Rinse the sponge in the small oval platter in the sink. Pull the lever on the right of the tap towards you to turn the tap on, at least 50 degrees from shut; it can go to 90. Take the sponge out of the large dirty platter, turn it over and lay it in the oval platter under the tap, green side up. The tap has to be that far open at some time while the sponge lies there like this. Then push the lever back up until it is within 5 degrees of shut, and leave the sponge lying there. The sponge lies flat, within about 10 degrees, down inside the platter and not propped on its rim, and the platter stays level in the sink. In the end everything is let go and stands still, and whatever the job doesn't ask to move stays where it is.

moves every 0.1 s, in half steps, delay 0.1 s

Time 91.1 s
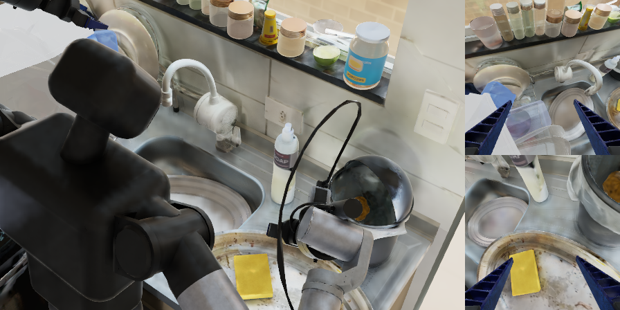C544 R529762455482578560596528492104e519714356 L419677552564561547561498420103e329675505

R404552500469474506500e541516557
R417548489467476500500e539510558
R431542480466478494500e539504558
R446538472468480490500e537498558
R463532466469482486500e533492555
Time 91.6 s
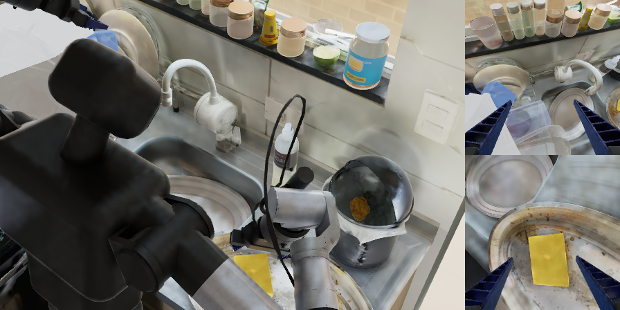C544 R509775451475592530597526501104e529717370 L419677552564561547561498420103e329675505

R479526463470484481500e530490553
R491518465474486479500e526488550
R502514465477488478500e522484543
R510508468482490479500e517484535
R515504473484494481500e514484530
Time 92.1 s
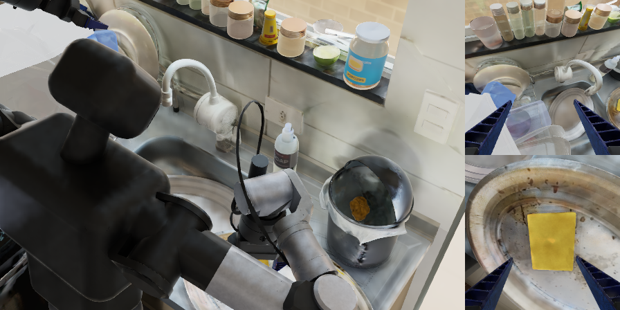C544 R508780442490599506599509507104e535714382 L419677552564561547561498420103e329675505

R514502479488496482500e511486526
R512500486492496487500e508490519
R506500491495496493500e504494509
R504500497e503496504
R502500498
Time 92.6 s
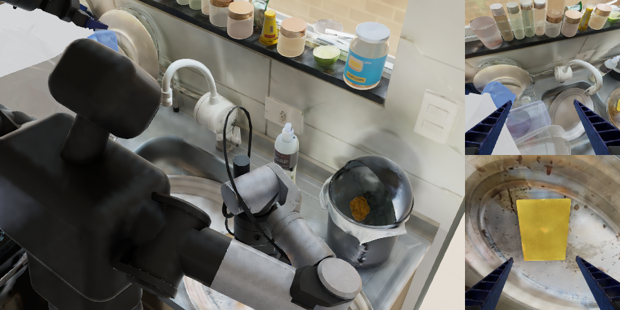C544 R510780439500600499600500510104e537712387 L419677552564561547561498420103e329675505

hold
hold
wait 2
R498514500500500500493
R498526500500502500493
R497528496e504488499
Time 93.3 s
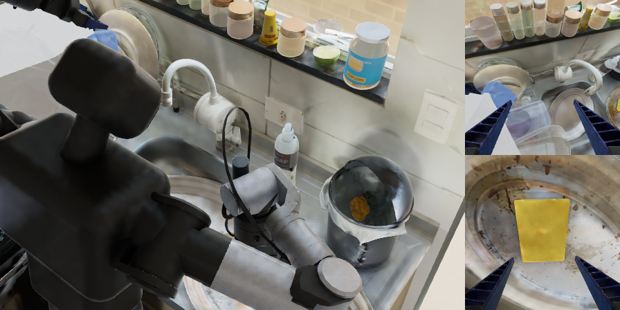C544 R511782439501600500600499509098e537712387 L419677552564561547561498420103e329675505

R500522498e506478501
R504516499
R500514500
R500512500
R500512500e505488503
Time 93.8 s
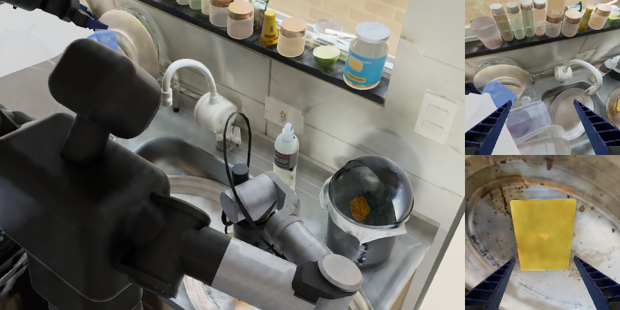C544 R510786439500600499600500509097e538710387 L419677552564561547561498420103e329675505

R500512500e505486505
R502510500
R502508500
R500504500
hold
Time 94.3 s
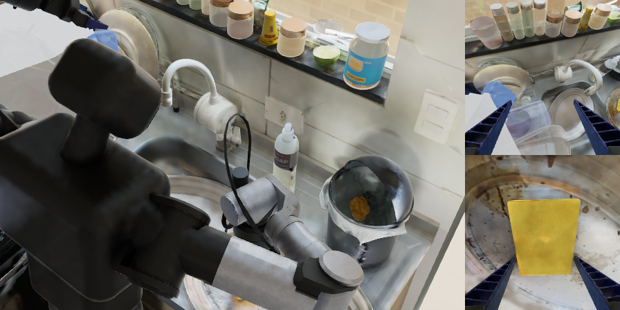C544 R510788439500600499600500509097e538709387 L419677552564561547561498420103e329675505

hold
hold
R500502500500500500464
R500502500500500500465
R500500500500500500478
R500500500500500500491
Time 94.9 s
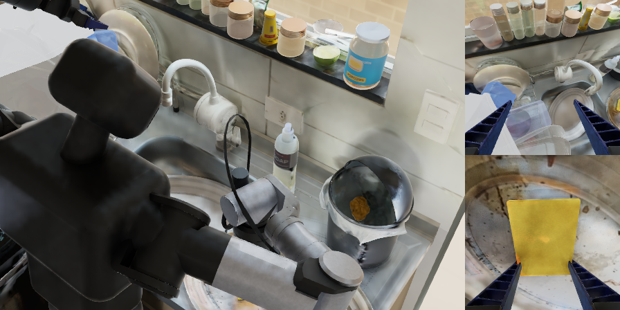C544 R510789439500600499600500509072e538709387 L419677552564561547561498420103e329675505

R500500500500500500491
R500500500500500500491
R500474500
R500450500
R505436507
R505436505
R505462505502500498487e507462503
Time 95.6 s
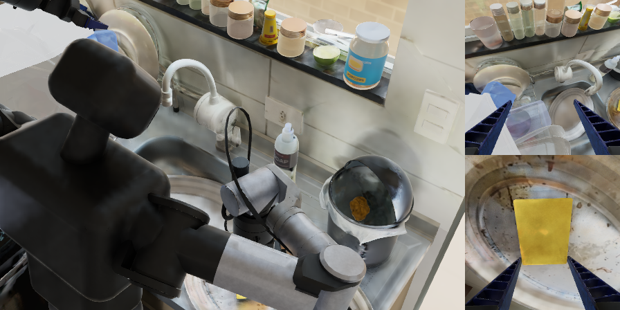C544 R510778439499600498600501509064e539704388 L419677552564561547561498420103e329675505

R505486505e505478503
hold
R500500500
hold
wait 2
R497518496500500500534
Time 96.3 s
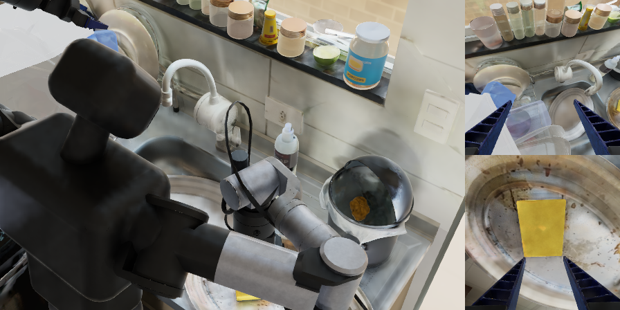C544 R510776439500600499600500508063e540701388 L419677552564561547561498420103e329675505

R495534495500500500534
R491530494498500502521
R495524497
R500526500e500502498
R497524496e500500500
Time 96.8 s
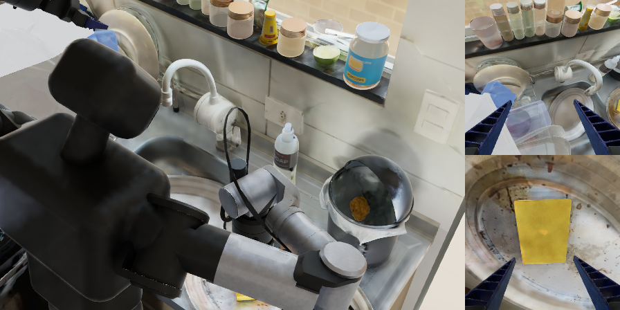C544 R509783439500600499600500509096e540704388 L419677552564561547561498420103e329675505

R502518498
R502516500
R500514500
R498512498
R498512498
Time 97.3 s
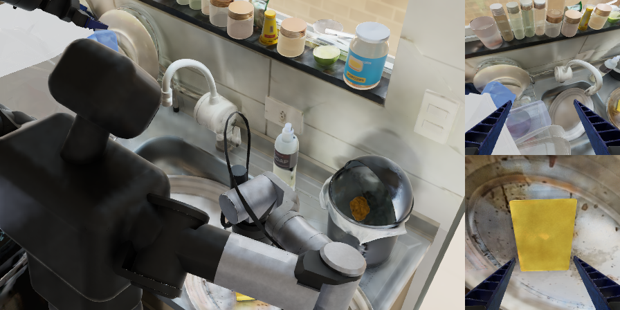C544 R510787439500600499600500509096e539705388 L419677552564561547561498420103e329675505

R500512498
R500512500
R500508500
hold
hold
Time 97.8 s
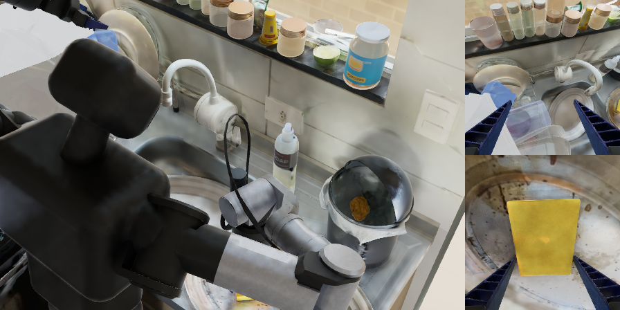C544 R510788439500600499600500509096e539706388 L419677552564561547561498420103e329675505

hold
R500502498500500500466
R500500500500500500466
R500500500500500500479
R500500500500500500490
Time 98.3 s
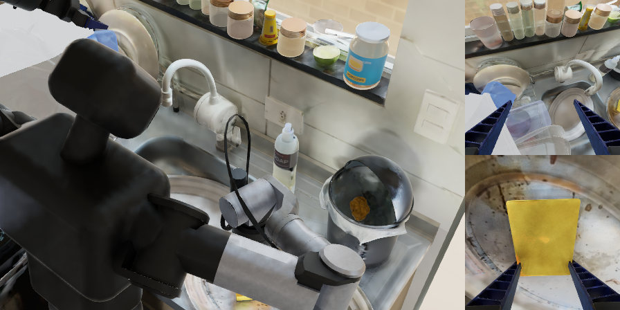C544 R510789439500600499600500509072e539705388 L419677552564561547561498420103e329675505

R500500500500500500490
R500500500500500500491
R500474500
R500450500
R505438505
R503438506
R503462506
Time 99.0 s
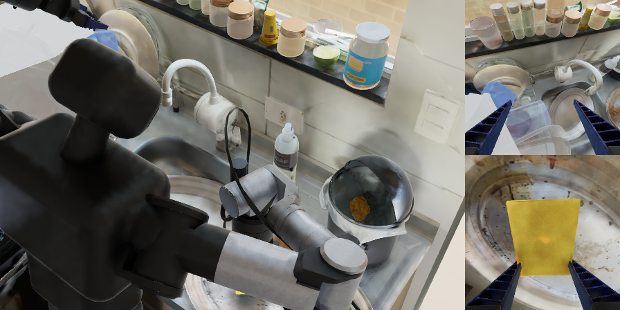C544 R509778438499600498600501508072e540701388 L419677552564561547561498420103e329675505

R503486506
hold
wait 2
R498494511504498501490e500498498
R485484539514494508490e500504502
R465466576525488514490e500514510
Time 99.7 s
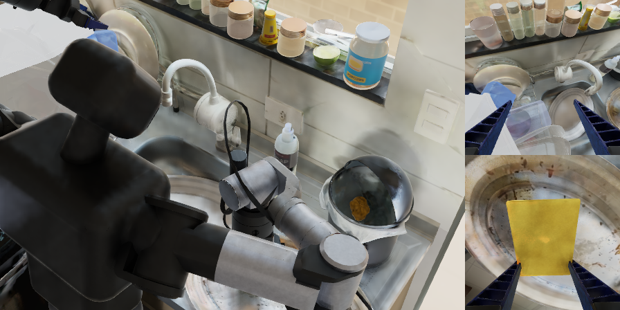C544 R508775442498600503599502511072e540700389 L419677552564561547561498420103e329675505

R451444607536482520490e501522516
R443418627547478524490e499524518
R439392632553476524490e499528518
R439370628560476525490e498530521
R442352615562476525490e495532519
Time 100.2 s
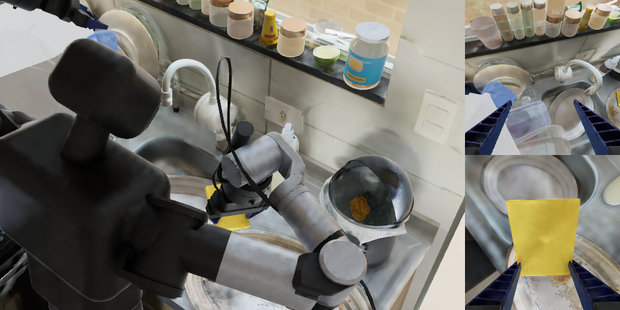C544 R493752472473587540593512535072e540705393 L419677552564561547561498420103e329675505

R451344595561478521490e495530519
R463346572556482518490e495526517
R474362548550486515490e494524511
R486392531539492511490e495520507
R493434516522496508490e497512505
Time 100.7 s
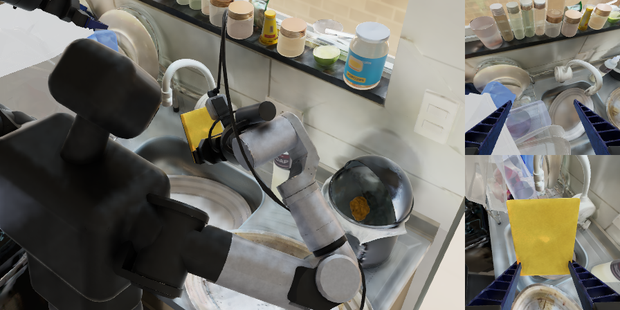C544 R483716489454556568584504554072e539711396 L419677552564561547561498420103e329675505

R499474506509498504490e498504500
R502494502
R502500500
hold
hold
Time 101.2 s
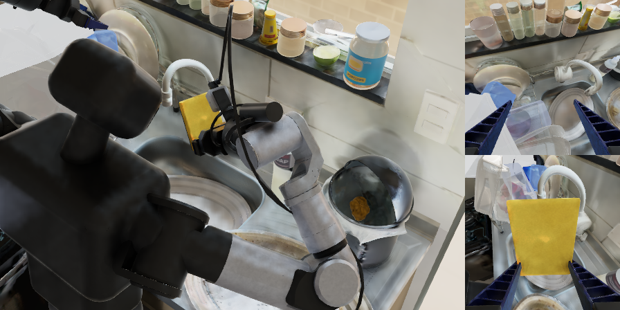C544 R483713489452553570584504555072e539713396 L419677552564561547561498420103e330674506

L506502497498502500500e503496504
L519504490490506502500e513486514
L539508482481510506500e529472525
L556512473473514507500e546460536
L568514461467516510500e559454542
L576514451462516513500e574448545
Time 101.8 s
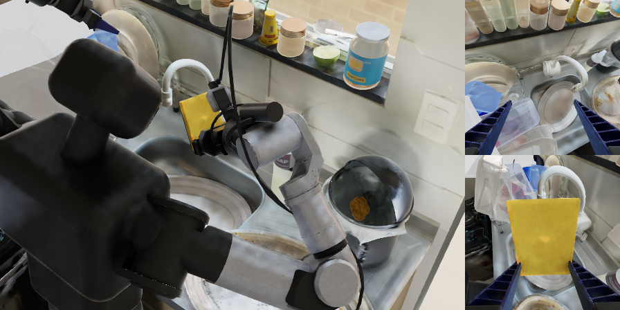C544 R483713489452553570584504555072e539713396 L430680546564572528552486416103e340667512

L585514441458518516500e590444544
L589516434455518519500e603446539
L588516428455516523500e614450533
L587514424458514524500e621456524
L585514423460512524500e623464513
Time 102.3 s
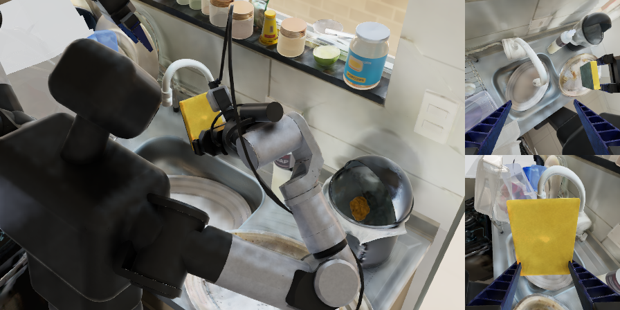C544 R483713489452553570584504555072e539713396 L453684526551585487543461418103e365654521

L581514424464508523500e621472506
L575512425468506522500e615480496
L568512428472508522500e608488490
L558512440477506519500e593494486
L546510453484502513500e572498484
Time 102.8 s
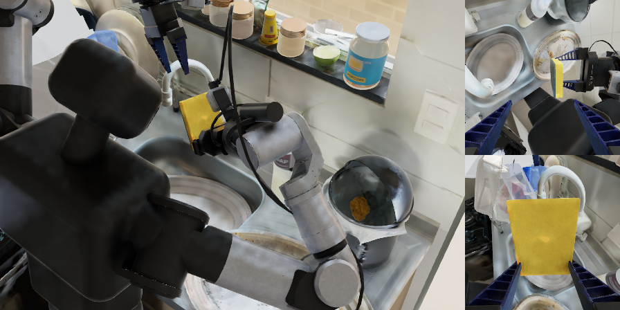C544 R483713489452553570584504555072e539713396 L472687506531585458546448428103e392649521

L534508465490500510500e552500486
L520506478493502507500e533500492
L509502492e513500495
hold
hold
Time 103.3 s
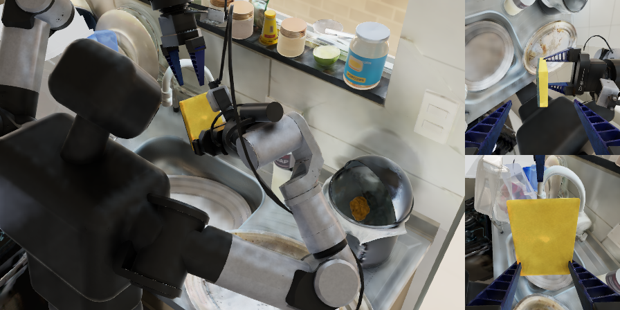C544 R483713489452553570584504555072e539713396 L476688501526585454548447430103e402649519

hold
hold
L504518491500500498460
L509536482500500498460
L508546478500500502461
L508544480500500502480
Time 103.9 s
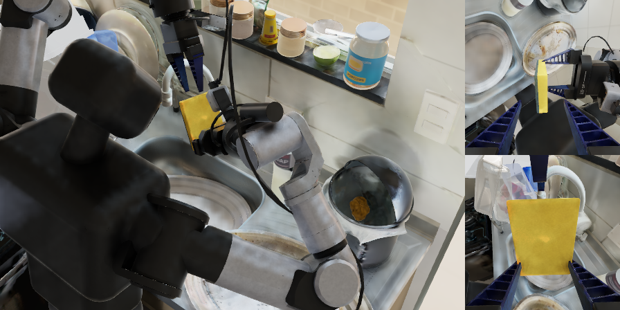C544 R483713489452553570584504555072e539713396 L478693498527584454547446430059e401649520

L507534484498500502492
L506530487
L502518491500500500460
L500508498500500500460
L500502502500500500471
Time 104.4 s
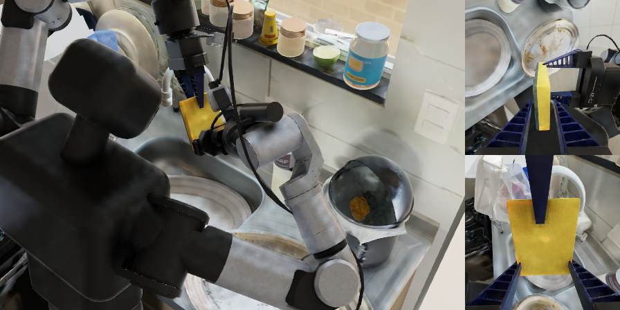C544 R483713489452553570584504555072e539713396 L480699495527584453547446430019e401650520

L500502502500500500490
hold
hold
hold
R498500500500500500532 L500502500500500500505
R498500500500500500532
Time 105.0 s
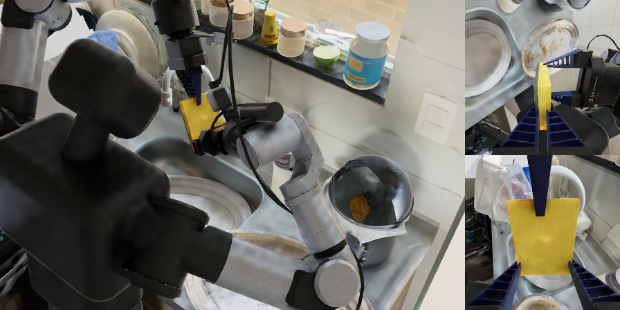C544 R483713489452553570584504555077e539713396 L480699495527584453547446430012e401650521

R500500500500500500521
hold
hold
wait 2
R500500500504500501500 L500498500488462521500
R498500500509500504500 L500498500476424543500
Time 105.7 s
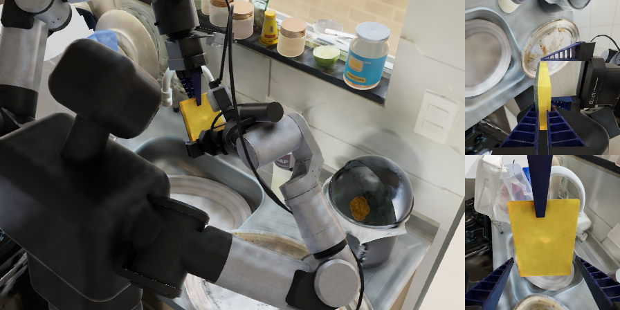C544 R483713489452552571584503555102e538714396 L480699495527584453559447439012e400650520

R498500500509502506500 L500500502474412548500
R500498500510502508500 L500500502474412548500e487494498
R500498500512500508500 L498500500472414548500e488498502
R500498500512500508500 L500500498472416546500
R500498500511502506500 L500500500472414548500
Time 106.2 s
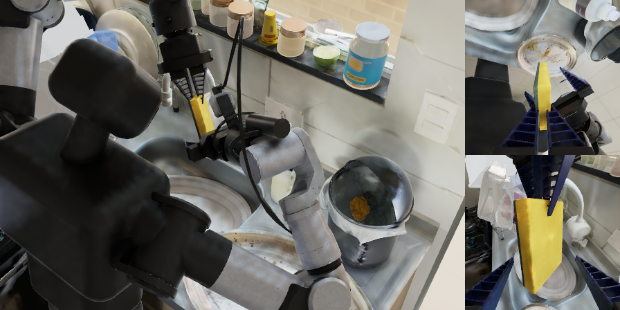C544 R483712489449542575584504555102e535721392 L480699495527584453596480519012e398648519

R502498500509502506500 L500498500474414548500
R500500500509500506500 L498498500474414548500e487494496
R500500500512500508500 L498498500472414548500e488498500
R502498500512502508500 L500498498472414548500
R502498500509502506500 L500500498472414548500
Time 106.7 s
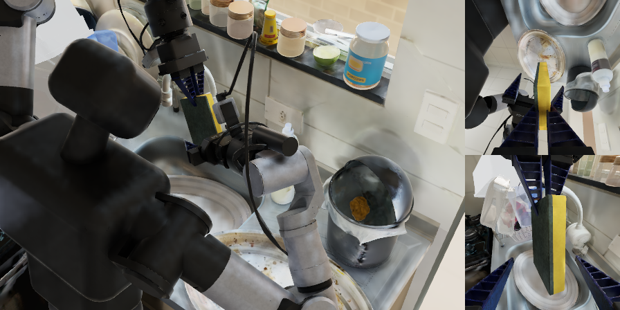C544 R483712490447532579584504555102e529730388 L479699496527584453548531582012e395645517

R502498500511502506500 L500500498474414548500
R502500500512502508500 L498502500475414550500e498492490
R502500500510502508500 L500498498474414548500e499496494
R502498500509500506500 L501498496472414546500
R502498500507500503460 L500498498484452525500
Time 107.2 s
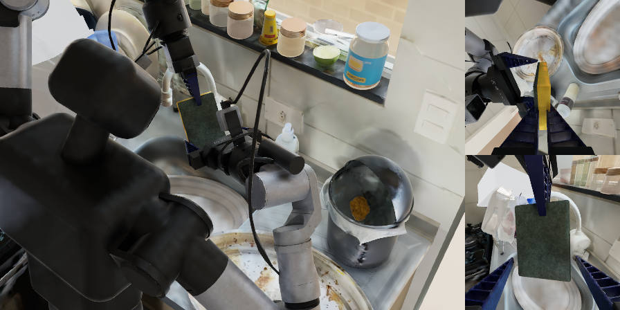C544 R482712489446521581583503555102e524736385 L479699495527584453457554572012e394642514

R502500502502502502460 L500500500497490507500
R504500501502502502473
R504500501500502502491
R504500499500502500491
R504500501500502500491
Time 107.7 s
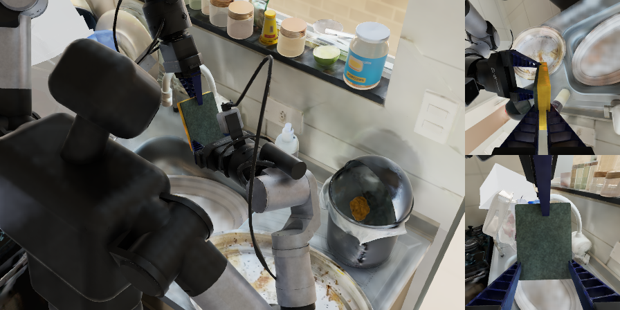C544 R482712489446520582584504555072e522738384 L479699495527584453452554570012e395640512

L500498500500500500539
L500500500500500500539
L500500500502500500526
L500500500502500500507
hold
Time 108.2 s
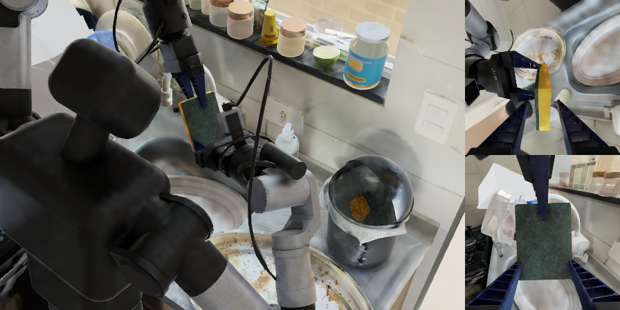C544 R483712490447520582584504554072e522738384 L479699495527584453453554570049e395640512

hold
hold
L492476514500500500527
L488458525500500500527
L491452526500500498515e497512515
L494472513e496518521
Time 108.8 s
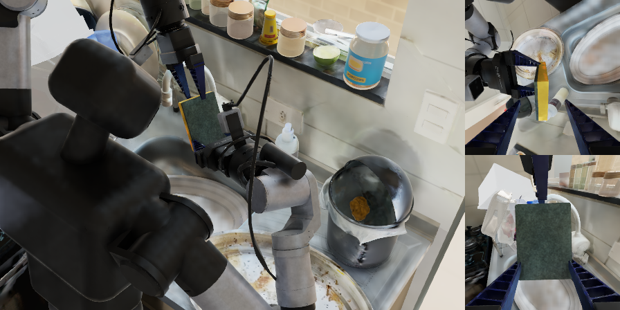C544 R483712490446520582584504554072e522738384 L477693499526585454452553570076e394641512

L496478511498500498528
L494476511500500500528
L496476513500500500516
L498480509e501514514
L497484507e499516518
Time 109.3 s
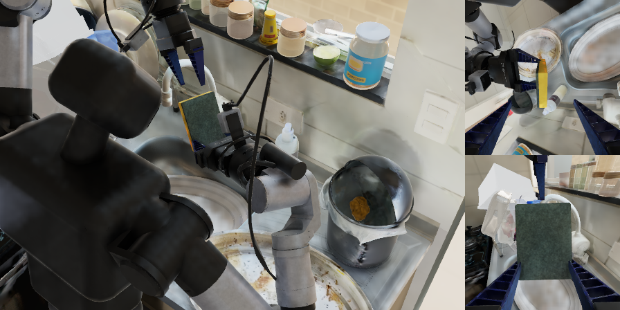C544 R483712490446520582584504554072e522738384 L476688502525585454452552570103e395643515

L497486505
L497490505
L497492507
L499490506
L499490504
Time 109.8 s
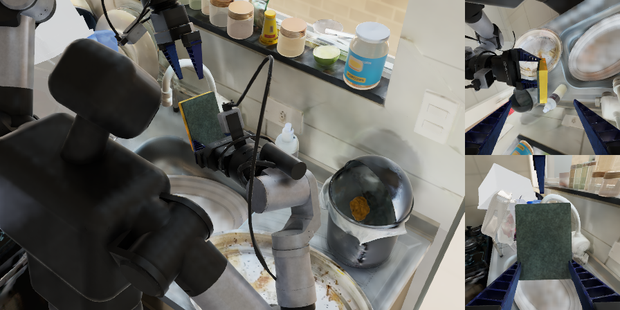C544 R483712490446520582584504554072e522738384 L475685503526585454452553570103e395644517

L498494502e498512513
L498496500e498512513
hold
hold
hold
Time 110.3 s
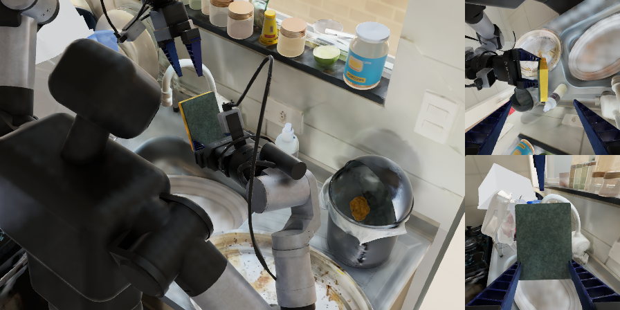C544 R483712490446520582584504554072e522738384 L475685503526585453452553570103e395645518

hold
hold
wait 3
R500502502e501500504
R500512512494500503490e500504512
R503530528489502508490e501508524
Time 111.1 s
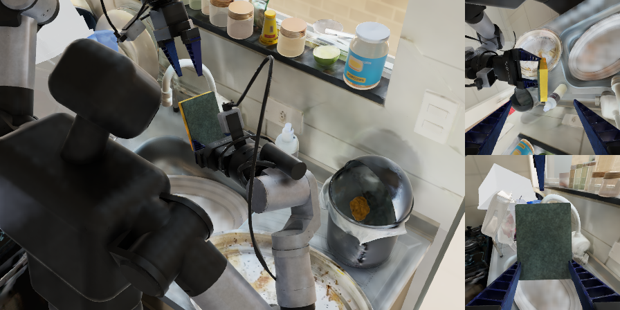C544 R483713491446521582584505554072e522739386 L475684503526585453453553570103e395646518

R502546540486502511490e497514535
R495562550480500512490e496516545
R484580556474500511490e497516558
R473598560469500510490e494516564
R457614561465498507490e491514571
